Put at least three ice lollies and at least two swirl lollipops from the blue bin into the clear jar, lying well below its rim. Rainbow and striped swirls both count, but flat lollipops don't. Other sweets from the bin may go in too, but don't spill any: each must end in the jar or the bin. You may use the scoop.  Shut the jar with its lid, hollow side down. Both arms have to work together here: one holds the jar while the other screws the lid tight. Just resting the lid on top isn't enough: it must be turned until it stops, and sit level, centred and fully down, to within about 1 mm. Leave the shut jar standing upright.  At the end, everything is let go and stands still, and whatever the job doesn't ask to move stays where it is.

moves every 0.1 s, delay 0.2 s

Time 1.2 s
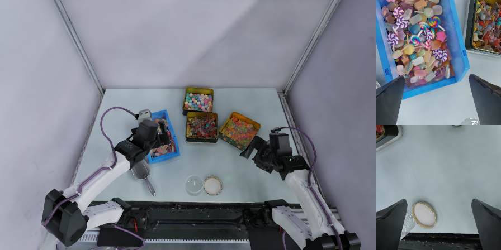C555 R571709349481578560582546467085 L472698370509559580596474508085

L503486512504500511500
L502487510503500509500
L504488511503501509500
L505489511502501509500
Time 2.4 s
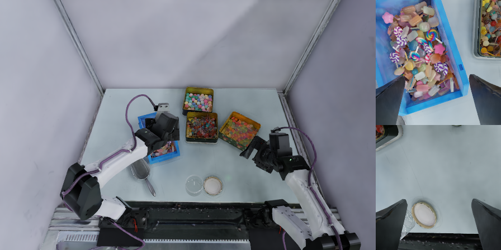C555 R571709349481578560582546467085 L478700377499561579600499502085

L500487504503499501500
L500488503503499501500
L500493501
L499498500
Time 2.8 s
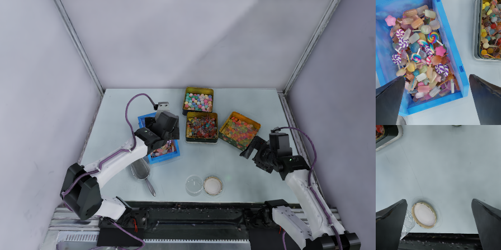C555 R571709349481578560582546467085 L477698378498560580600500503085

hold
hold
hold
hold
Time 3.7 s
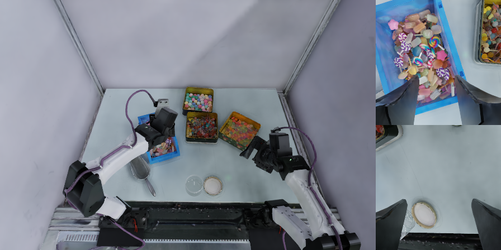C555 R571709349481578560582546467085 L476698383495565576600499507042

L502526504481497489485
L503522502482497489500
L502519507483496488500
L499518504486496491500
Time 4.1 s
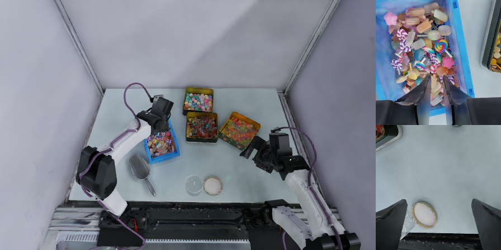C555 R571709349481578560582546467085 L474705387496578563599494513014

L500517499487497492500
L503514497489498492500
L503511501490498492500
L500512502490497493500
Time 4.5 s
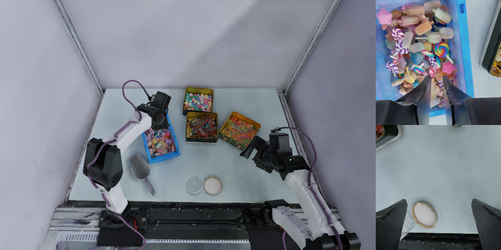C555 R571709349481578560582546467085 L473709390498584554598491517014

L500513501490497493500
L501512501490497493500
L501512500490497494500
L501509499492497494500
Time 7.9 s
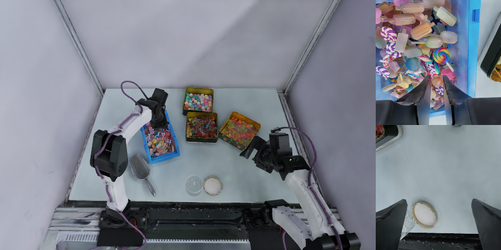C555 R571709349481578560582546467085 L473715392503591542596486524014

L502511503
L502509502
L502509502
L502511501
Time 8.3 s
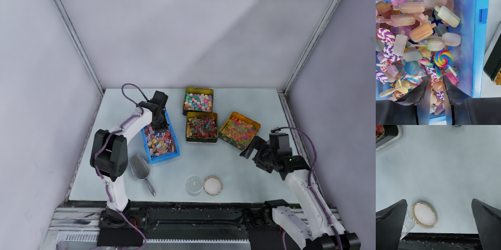C555 R571709349481578560582546467085 L473718392503590543596486524014

L502515500
L501514500
L501510500
L502507500
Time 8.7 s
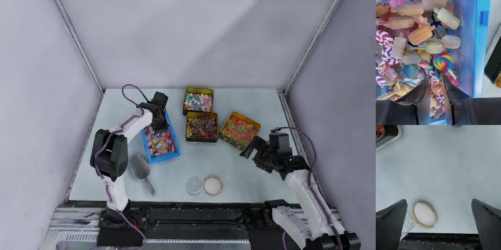C555 R571709349481578560582546467085 L473720392503590543596485524014

L501505500
L501506499
L501506499
L501505499
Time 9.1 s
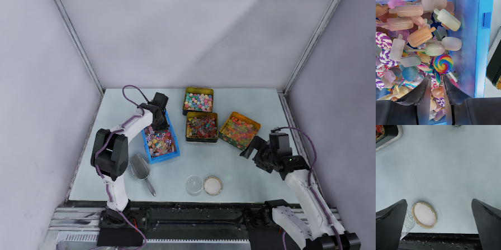C555 R571709349481578560582546467085 L473721392503590544596485524014

L501504499
L501502499
hold
hold
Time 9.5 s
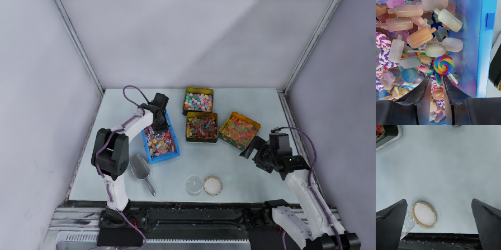C555 R571709349481578560582546467085 L473722392503590543596486524014

hold
L501501499499500500487
L501501499499500500487
L501501499499500500493
L500500499
hold
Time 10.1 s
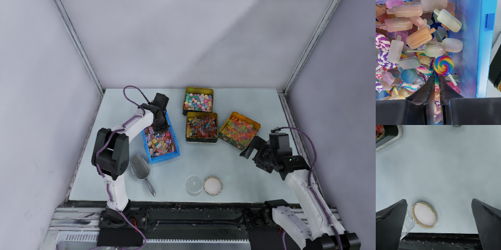C555 R571709349481578560582546467085 L473722393503590543596486524004

hold
hold
hold
hold
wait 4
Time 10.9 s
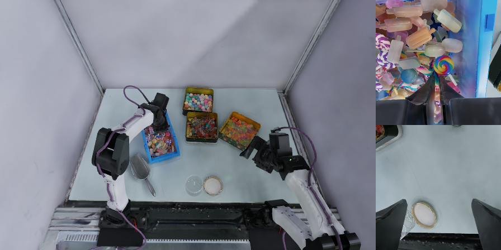C555 R571709349481578560582546467085 L474722393503590542596486524004

L498489499
L496478499
L496464498502500503498
L497451499506500505498
L499442495509501510498
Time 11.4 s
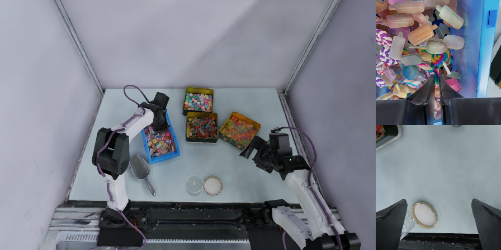C555 R571709349481578560582546467085 L473720391502592540596488524004

L500435491513502514498
L505440481512507513498
L507448474511511510498
L509461468507516506498
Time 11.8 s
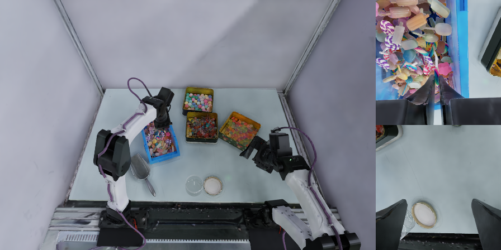C555 R571709349481578560582546467085 L477709389495590543598496519004

L512472465504519504498
L506482473503516503498
L509489470501517502498
L513490469500519501498
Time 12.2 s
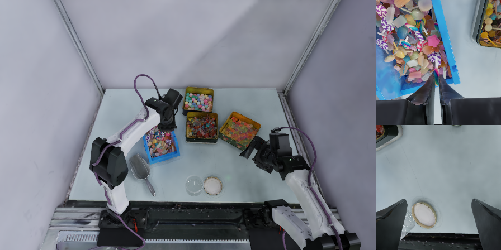C555 R571709349481578560582546467085 L482702378498589546600501503004

L511489474501517500498
L516487470501519499498
L517488468501520498498
L512489473501516498498
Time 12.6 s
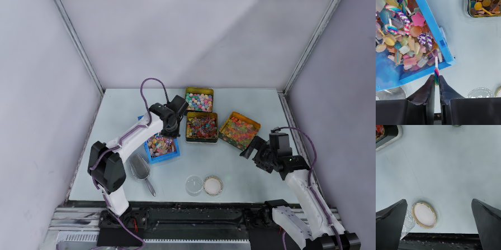C555 R571709349481578560582546467085 L486702370503591542599503486004

L516491469501516498498
L517493468501515498498
L513495472501513498498
L516497469501512497498
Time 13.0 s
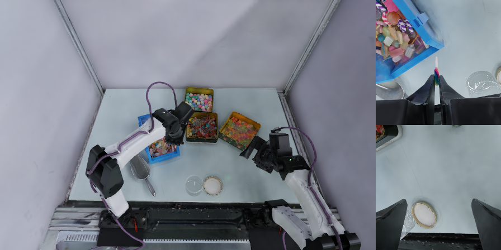C555 R571709349481578560582546467085 L491702362508592539596503472004

L516499470501510497498
L515499472502508497498
L520499470502508496498
L521500470503507495498
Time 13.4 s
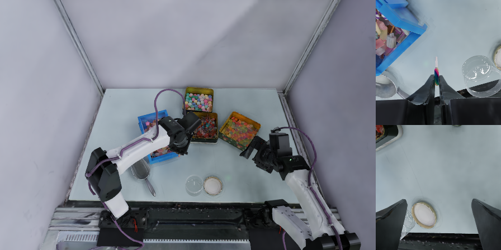C555 R571709349481578560582546467085 L497705350512593534591504458004

L519499474503505494498
L521500473503505493498
L522499476503504493498
L522499478504504493498
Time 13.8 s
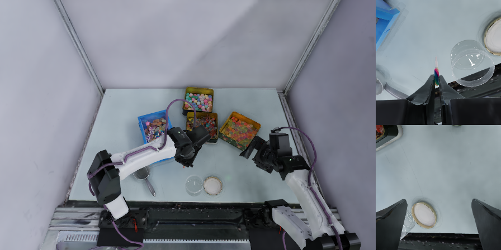C555 R571709349481578560582546467085 L501708341513594530587504451004

L517496486504502493498
L514497490504501493498
L511497494503500494498
L512498493503500494498
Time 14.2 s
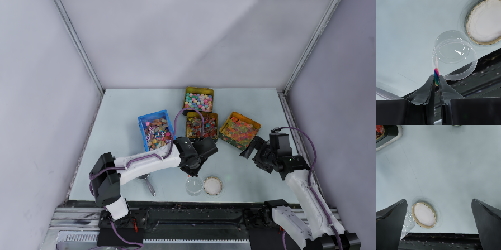C555 R571709349481578560582546467085 L506710332516595529583503445004

L512498493503501494498
L511499495503500495498
L509499496503500495498
L509500497503500495498
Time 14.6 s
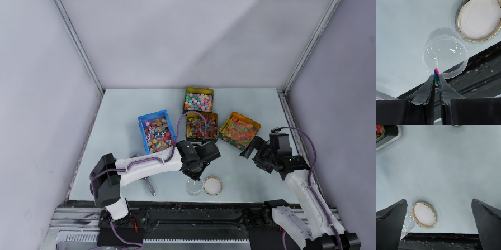C555 R571709349481578560582546467085 L509710329517594528582502443004

L509500497503500496498
L509501498503500496498
L507500500503500496498
L506500503503499496498
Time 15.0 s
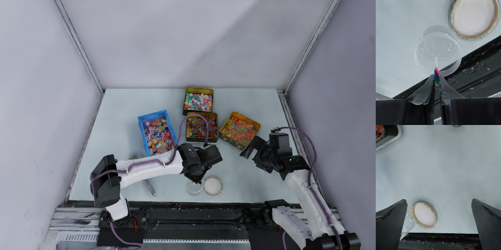C555 R571709349481578560582546467085 L510710326519594527581501442004

L505500505503499496498
L504500505503498497498
L504500505503499497498
L503500505503499497498
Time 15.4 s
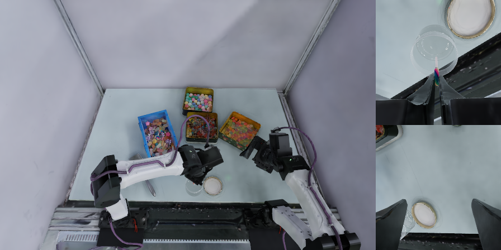C555 R571709349481578560582546467085 L511711325519594527581500442004

L503499505503499497498
L502498504502499498498
L502496503502499498498
L501496502
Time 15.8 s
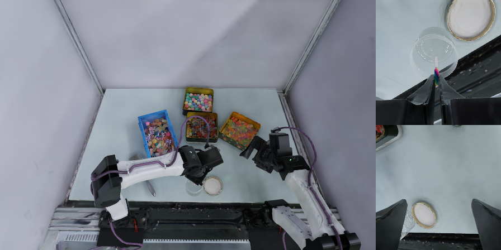C555 R571709349481578560582546467085 L511712326520594528581500442004

L500496501
L499496501
L499496500
L499496500
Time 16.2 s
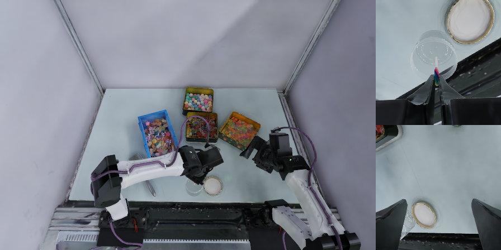C555 R571709349481578560582546467085 L512711326521593530582500443004

L499497500
L499497500
hold
hold
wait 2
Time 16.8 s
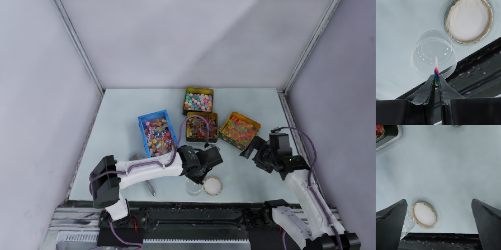C555 R571709349481578560582546467085 L512711326522593530582500443004

L497510502
L495520505
L495530505
L498534505
L504534505
L507534504501502497498
L508525505501502497514
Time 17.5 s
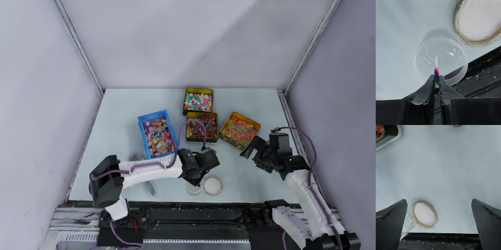C555 R571709349481578560582546467085 L509720326519594530583501444004

L508518504500502498513
L507511504500502499511
L505511503
L502511502
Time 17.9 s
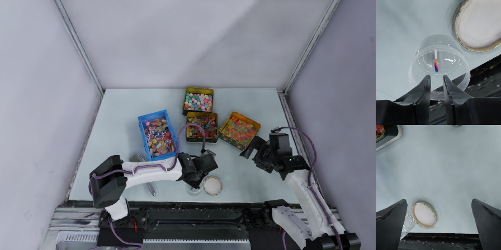C555 R571709349481578560582546467085 L510723327522592531582499443016

L501512502
L499492502
L498470501
L491453511
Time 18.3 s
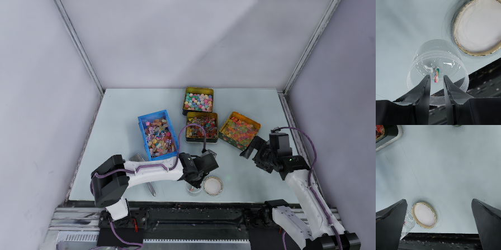C555 R571709349481578560582546467085 L510725328522593531582500443016

L486443522
L472446533500500499500
L464449538
L464458535499498499500
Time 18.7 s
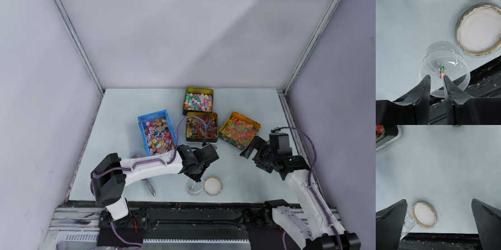C555 R571709349481578560582546467085 L509716333521593531582500443016

L468465531500496497500
L479475516499497497500
L483481512500493495500
L485482514502489492500
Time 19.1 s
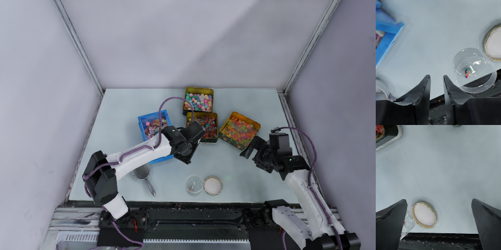C555 R571709349481578560582546467085 L498707348519593533587500451016

L483483520503483489500
L480485525504478487500
L482489526504476487500
L485492525504476486500
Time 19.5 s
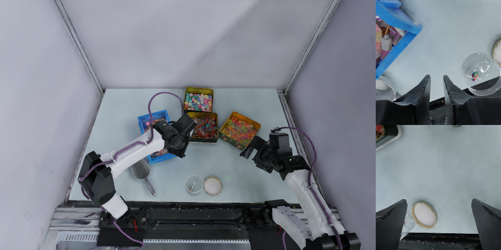C555 R571709349481578560582546467085 L492705354518591536593496463016

L486492526504476486500
L486491527505476486500
L487491527506476486500
L489492526506477486500
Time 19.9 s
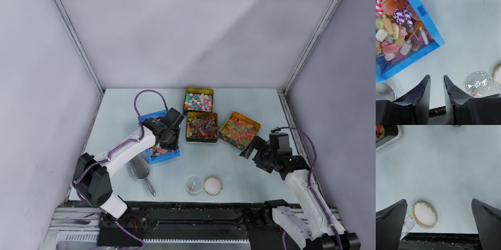C555 R571709349481578560582546467085 L486706361516589541598490482016

L494502520505481488500
L498507516505486490500
L503506510505491492500
L506505508505494493500
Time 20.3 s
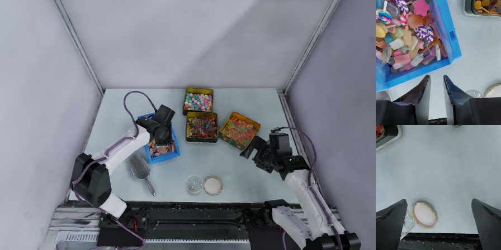C555 R571709349481578560582546467085 L482709368514587547598482503016

L507503507505496494500
L506503506504497495500
L506503505503498496500
L506502505503498496500
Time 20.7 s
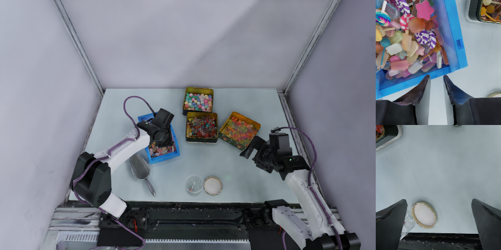C555 R571709349481578560582546467085 L482714369515586549598479507016

L505503504502498497500
L505506502502498497500
L505507502501499498500
L505505502
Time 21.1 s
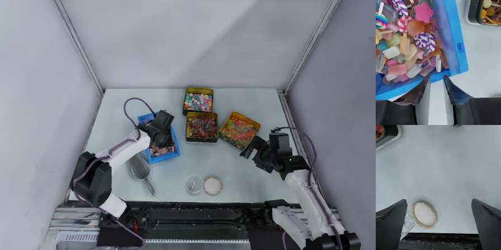C555 R571709349481578560582546467085 L482715369516585550597478507016

L505501502
L505499502
L504498501
L504499501
